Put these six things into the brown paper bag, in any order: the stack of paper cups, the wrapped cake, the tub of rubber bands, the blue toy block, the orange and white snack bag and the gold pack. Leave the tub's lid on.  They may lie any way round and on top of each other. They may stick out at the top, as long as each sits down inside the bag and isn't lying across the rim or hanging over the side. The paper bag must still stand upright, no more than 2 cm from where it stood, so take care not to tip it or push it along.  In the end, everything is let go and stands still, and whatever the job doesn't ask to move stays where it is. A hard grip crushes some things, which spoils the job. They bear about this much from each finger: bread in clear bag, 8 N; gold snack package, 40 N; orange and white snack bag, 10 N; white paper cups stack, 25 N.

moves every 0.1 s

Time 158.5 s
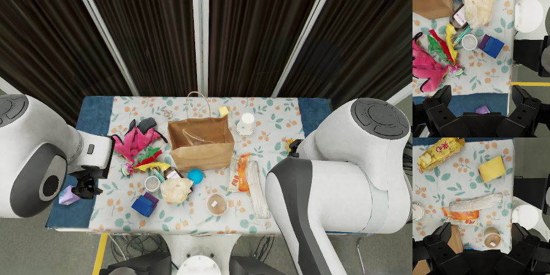C567 R552649285498600500495500400085e548565166 L425652287499600497498497400085e423565171

L503514496501505498500
L506528492502511495500
L508535490503511494500
L507533492501511494500
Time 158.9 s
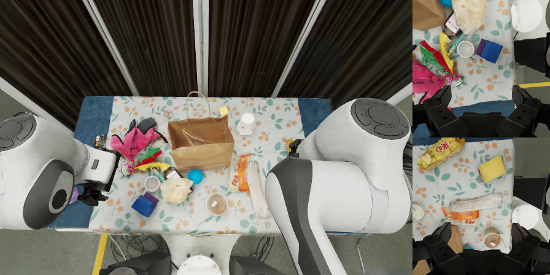C567 R552649285498600500495500400085e548565166 L427663284504600499484500401085e420566170

L507531493500512495500
L507532494499511494500
L507534494499511494500
L507533493499512495500
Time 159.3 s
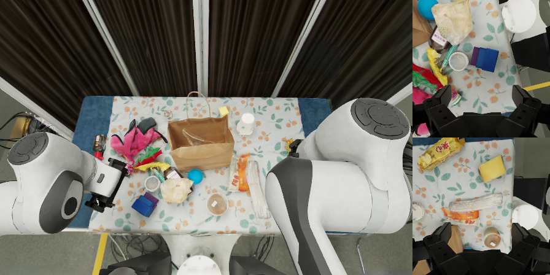C567 R552649285498600500495500400085e548565166 L429676281511599496468500405085e417564174

L507531494499510496500
L505520497499506497500
L503514498499505497500
L503513498499506497500
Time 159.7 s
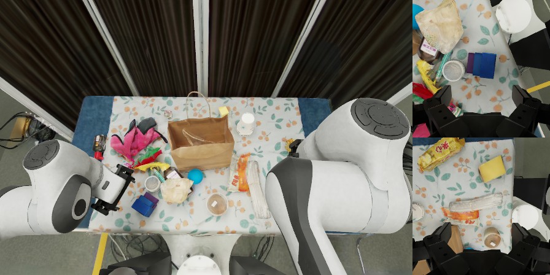C567 R552649285498600500495500400085e548565166 L431683279514599493459500409085e415562180

L504516497499505497500
L504514498499504498500
L503509499500504498500
L502508499500503498500
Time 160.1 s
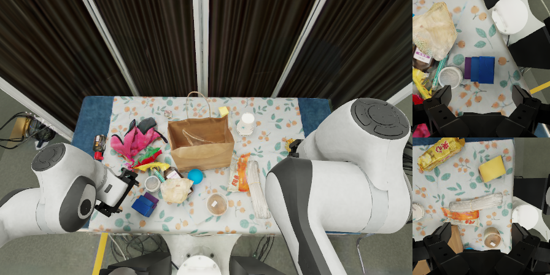C567 R552649285498600500495500400085e548565166 L432689278516598491453500412085e414560185

L502508499500502499500
L502508499499502499500
L503507500499503499500
L501506500
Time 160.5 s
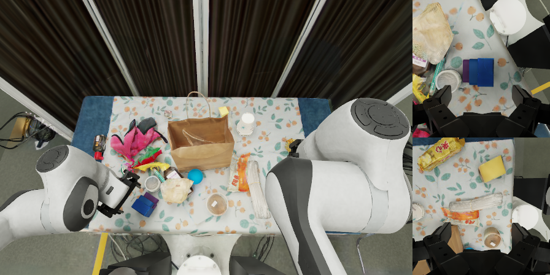C567 R552649285498600500495500400085e548565166 L432692277517598489450500414085e414560189

L501504501
hold
hold
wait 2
L502514499500500499493
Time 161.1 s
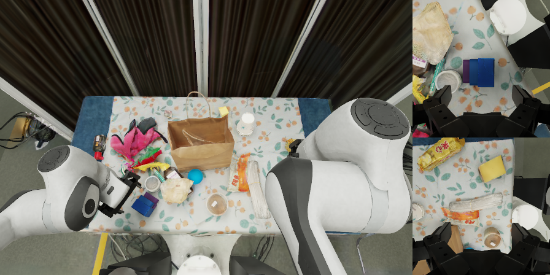C567 R552649285498600500495500400085e548565166 L432693277518598489449500414084e415559192

L503528498500499499493
L504535497
L505530498
L506522499
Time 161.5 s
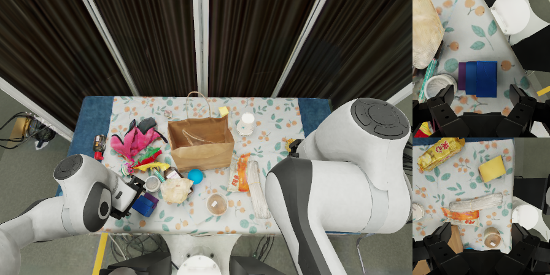C567 R552649285498600500495500400085e548565166 L434705276518598489450500413078e417558205

L505522498
L504519499
L503515500
L502506501
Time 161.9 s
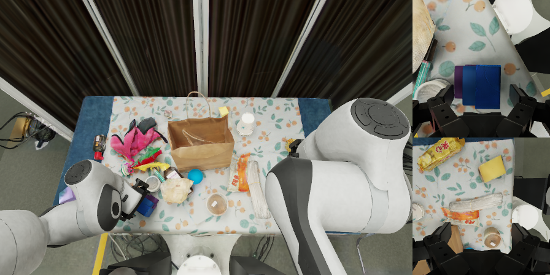C567 R552649285498600500495500400085e548565166 L435713275518598489450500413078e420558215

hold
L500498501500500499460
L500498500500500499460
L501499500500500499460
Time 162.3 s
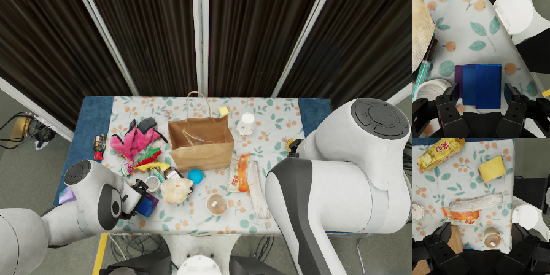C567 R552649285498600500495500400085e548565166 L435713275519598490450500413059e420558215

L501499500500500500460
L501500500500500500460
L500500499500500500460
L500500500500500500460
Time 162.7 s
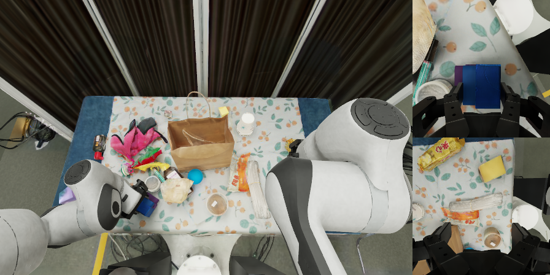C567 R552649285498600500495500400085e548565166 L435712275519598490450500413050e420558215

L500500500500500500460
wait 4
L500489500
L500478500
L499469500
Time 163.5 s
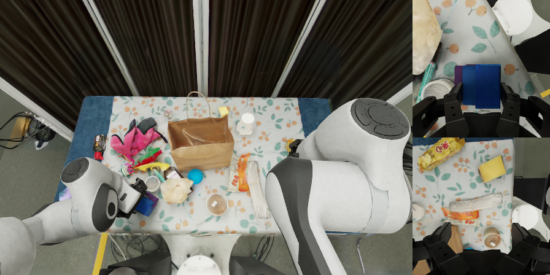C567 R552649285498600500495500400085e548565166 L436707276519598490450501413050e417558208

L498470499
L499485498
L500495499
L499502500
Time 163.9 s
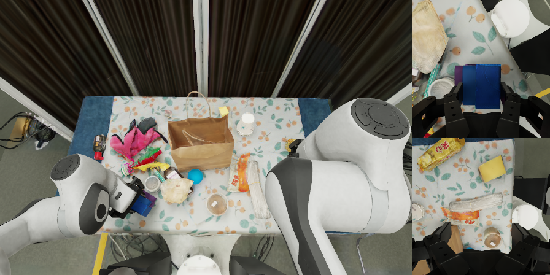C567 R552649285498600500495500400085e548565166 L435701275519598489450501413050e415558198

hold
hold
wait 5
L504486503500492502490
L509472507500484503490
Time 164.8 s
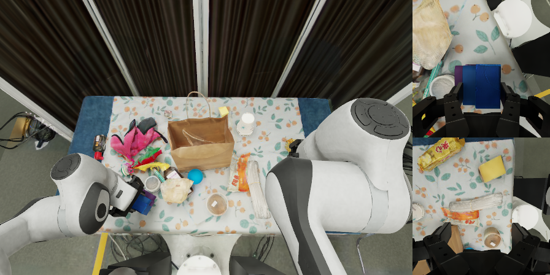C567 R552649285498600500495500400085e548565166 L435700276519598490454500411050e415558198

L508474505500489502490
L507476503499489502490
L506476505498484502490
L508476506500489502490
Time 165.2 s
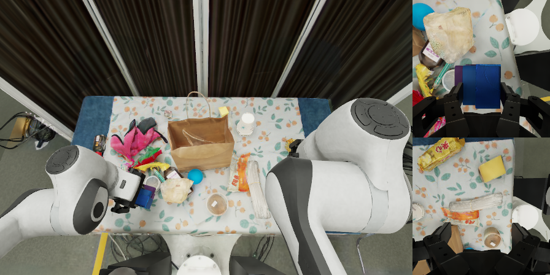C567 R552649285498600500495500400085e548565166 L439690279517598494474498403050e416560187

L508474504499489501490
L507476504498484501490
L508477505499489501490
L509474505500489501490
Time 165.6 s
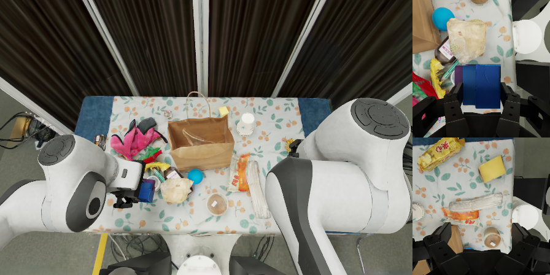C567 R552649285498600500495500400085e548565166 L442678282516599496493497400050e417562179

L508475504499484501490
L507477504499488501490
L508474504498488501490
L508474506498484501490
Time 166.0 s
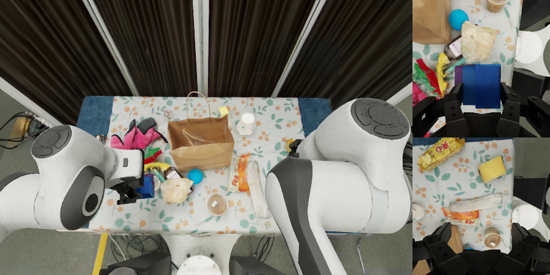C567 R552649285498600500495500400085e548565166 L445669284515599497514495401050e418563175

L508478505499489501490
L508475504499489500490
L508475505499484500490
L507477505499489501490
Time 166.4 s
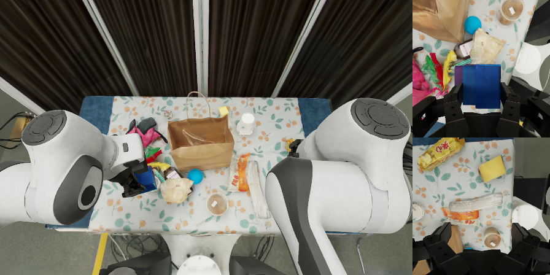C567 R552649285498600500495500400085e548565166 L448658287514599499532495405050e420564173

L509475503498489501490
L509475505498483500490
L507478506499489500490
L509477505498489501490
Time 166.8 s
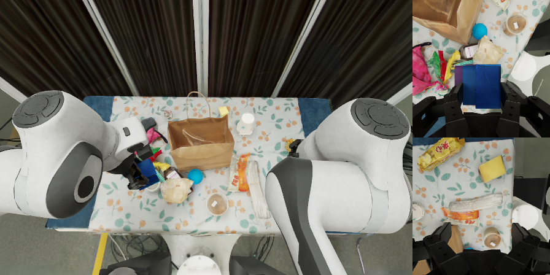C567 R552649285498600500495500400085e548565166 L452649289513599500549494413050e423564173

L509476506497483500490
L508479506499489500490
L513483508498490500490
L516491512498483500490
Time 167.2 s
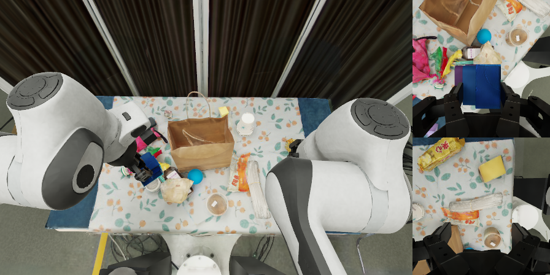C567 R552649285498600500495500400085e548565166 L455642292512599500565492425050e425563175

L526491522498481500490
L530494523498482500490
L519501514498489500490
L517501515498489500490
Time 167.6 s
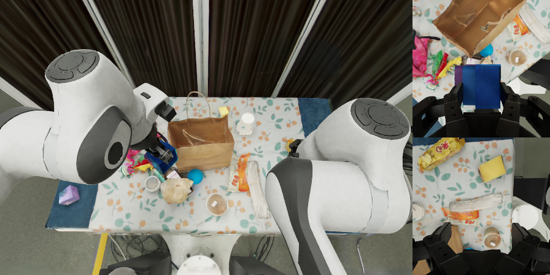C567 R552649285498600500495500400085e548565166 L465641300512599500580490441050e429560185

L521498518498484499490
L520498516499489499490
L520500516499489500490
L520498518499483500490
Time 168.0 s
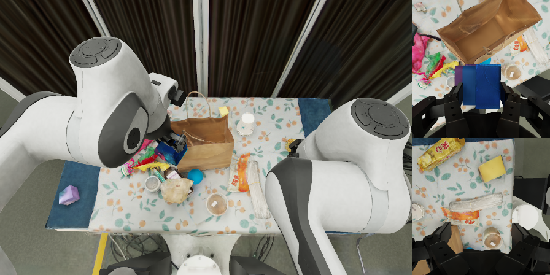C567 R552649285498600500495500400085e548565167 L473640307512599500591489459050e431559192

L519498514499489500490
R497506513499496500500 L517500514498491499490
R495512527499493501500 L513499514499488499490
R493516536499492501500 L520498516499487499490
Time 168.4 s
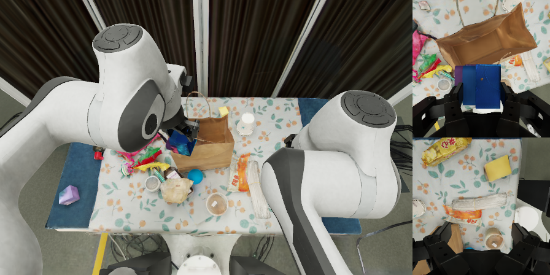C567 R551652291498600499502499400085e548562174 L480640313513599501596487475050e433558200

R494516534500492502500 L523500516498488500490
R494515530500492502500 L518500517499487500490
R494517529500492501500 L518498517499487500490
R494519532499492501500 L519499515499487499490
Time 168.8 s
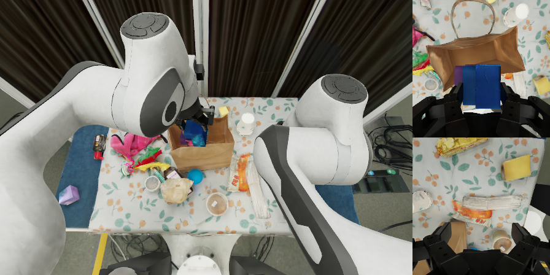C567 R548659304497600499513499401085e550558190 L489640319514599501599486494050e433558209

R494518532500491501500 L520499516499487499490
R495517531500492502500 L519499518499487499490
R495518530500492502500 L516505514499490500490
R494519531499492502500 L513510511499492500490
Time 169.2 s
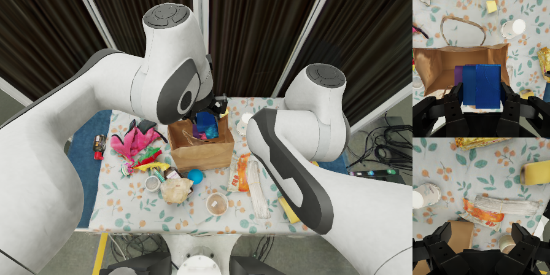C567 R547666314495600498524500403085e549557204 L496641325515599502598485509050e434559217

R493518531500492501500 L510513509499493500490
R494519532500492501500 L506514506500496500490
R494518530500492501500 L502516502
R495518530499492501500 L499519499
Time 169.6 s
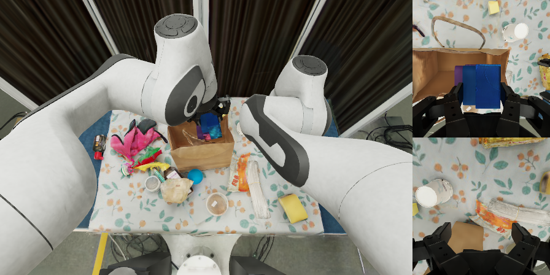C567 R544674326494600497536500407085e548560220 L498647327515599502598485515050e434559222

R494518531499492501500 L500524499
R493519532499491502500 L501528500
R493519531500491502500 L500531500
R494519531500492501500 L500531500
